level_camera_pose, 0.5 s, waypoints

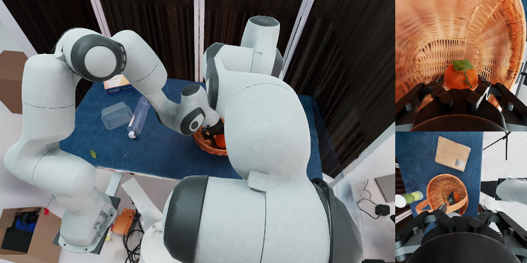R 153 630 543, -1 100 0, -20 0 -98, 85. L 122 892 611, 44 90 -3, 90 -44 -6, 85. Camera 938, 0 81 59, 100 0 0
R538657386499600500480500402085 L531723403544590497590456494085

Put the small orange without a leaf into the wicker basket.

L508695420529596498595471509085
